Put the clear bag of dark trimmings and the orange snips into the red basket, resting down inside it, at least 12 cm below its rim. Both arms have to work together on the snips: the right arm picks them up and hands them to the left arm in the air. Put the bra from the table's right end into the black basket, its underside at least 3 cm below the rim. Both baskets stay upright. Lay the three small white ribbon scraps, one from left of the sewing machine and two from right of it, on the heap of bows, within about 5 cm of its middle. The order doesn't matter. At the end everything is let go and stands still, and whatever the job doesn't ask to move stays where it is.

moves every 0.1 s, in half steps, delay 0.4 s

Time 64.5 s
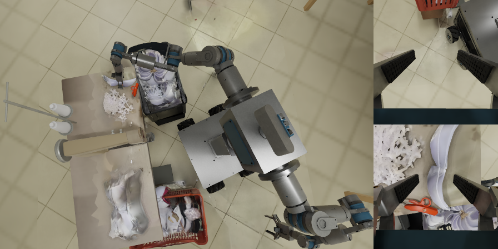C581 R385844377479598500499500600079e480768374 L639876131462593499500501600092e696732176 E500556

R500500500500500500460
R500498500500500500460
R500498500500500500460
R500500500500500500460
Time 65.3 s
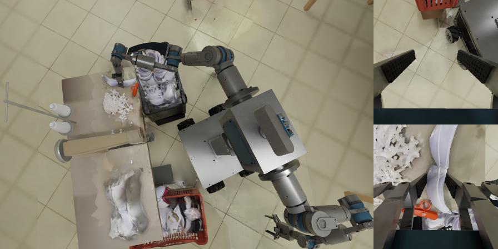C581 R384847377479598500499500600043e480768374 L639876131462593499500501600092e696732176 E500556

R500480500
R500480500
R500474500
R497470501
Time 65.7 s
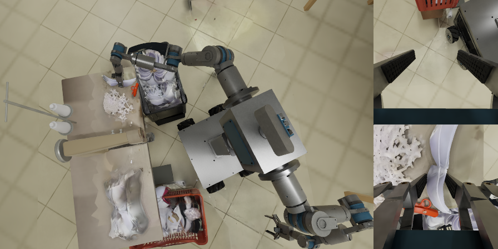C581 R385845376479598500499500600043e480767374 L639876131462593499500501600092e696732176 E500556

R500480500
R500480500
R500474500
R500470500
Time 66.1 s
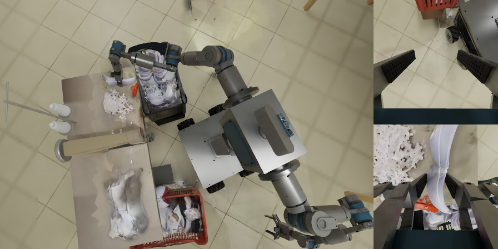C581 R385839376479598500499500600043e479767374 L639876131462593499500501600092e696732176 E500556

R499480502
R499492502
hold
hold
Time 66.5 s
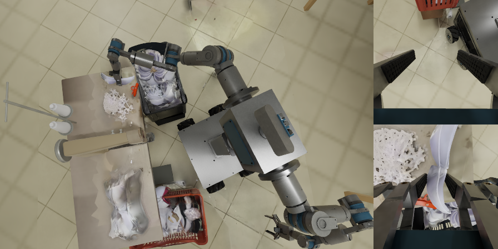C581 R385835376479598500499500600043e478766375 L639876131462593499500501600092e696732176 E500556

hold
R512500499
R524500496
R530502497
R529502496
R519502498
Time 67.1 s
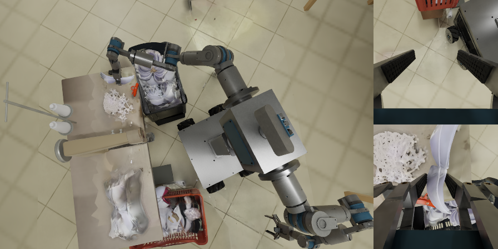C581 R384833376479598500499500600043e478765375 L639876131462593499500501600092e696732176 E500556

R519500498
R526500497500498500490
R529500496
R529500496
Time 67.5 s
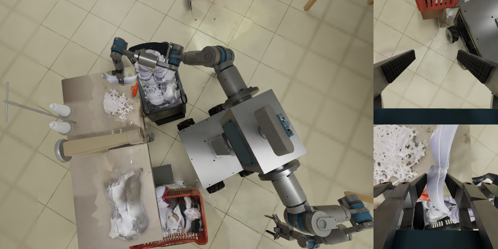C581 R390832376479598501499499600043e482769376 L639876131462593499500501600092e696732176 E500556

R520500496
R521502497
R526500497
R529500496500498500490
